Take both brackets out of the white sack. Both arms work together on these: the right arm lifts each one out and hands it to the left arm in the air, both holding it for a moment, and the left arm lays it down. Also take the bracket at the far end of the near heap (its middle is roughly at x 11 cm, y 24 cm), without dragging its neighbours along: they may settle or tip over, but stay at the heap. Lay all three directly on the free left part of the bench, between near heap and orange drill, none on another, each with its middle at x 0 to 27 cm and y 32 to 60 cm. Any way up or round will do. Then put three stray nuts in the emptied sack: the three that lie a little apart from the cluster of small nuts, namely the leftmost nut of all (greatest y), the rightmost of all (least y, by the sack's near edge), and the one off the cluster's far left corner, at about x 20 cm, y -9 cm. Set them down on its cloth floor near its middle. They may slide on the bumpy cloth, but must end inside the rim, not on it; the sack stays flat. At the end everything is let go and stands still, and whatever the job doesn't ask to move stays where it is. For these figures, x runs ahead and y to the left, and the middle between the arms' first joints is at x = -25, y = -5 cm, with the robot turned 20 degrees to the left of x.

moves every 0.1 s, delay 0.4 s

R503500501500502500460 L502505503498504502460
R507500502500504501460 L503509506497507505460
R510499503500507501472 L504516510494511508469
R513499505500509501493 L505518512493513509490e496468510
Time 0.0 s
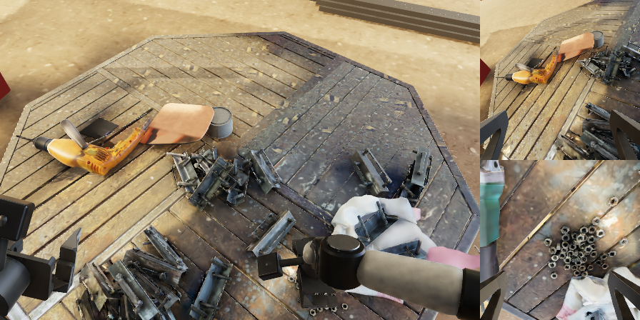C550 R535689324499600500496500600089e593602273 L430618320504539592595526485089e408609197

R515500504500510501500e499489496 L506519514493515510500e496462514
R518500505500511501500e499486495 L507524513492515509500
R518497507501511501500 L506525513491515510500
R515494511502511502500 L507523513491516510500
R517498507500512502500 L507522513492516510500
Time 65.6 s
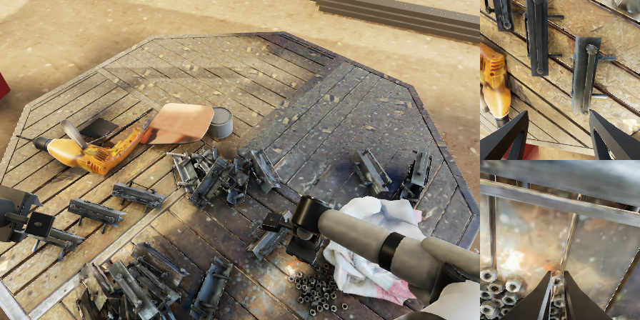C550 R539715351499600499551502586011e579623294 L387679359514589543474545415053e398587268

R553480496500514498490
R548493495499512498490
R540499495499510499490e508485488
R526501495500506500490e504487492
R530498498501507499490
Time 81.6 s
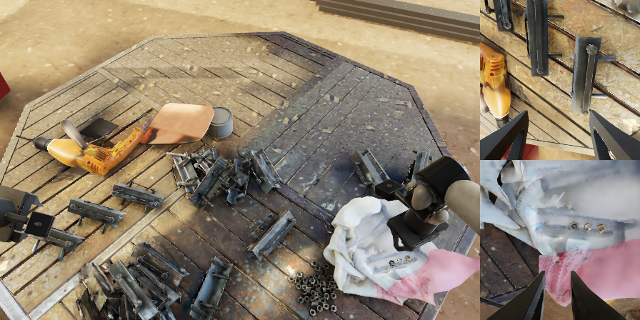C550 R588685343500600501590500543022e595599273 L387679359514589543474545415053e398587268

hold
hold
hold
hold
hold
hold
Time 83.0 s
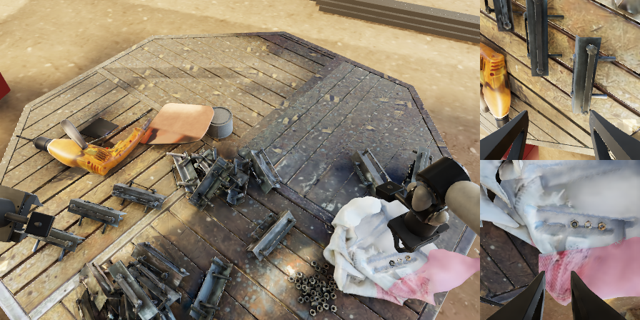C550 R588685343500600501590500543022e595599273 L387679359514589543474545415053e398587268

done
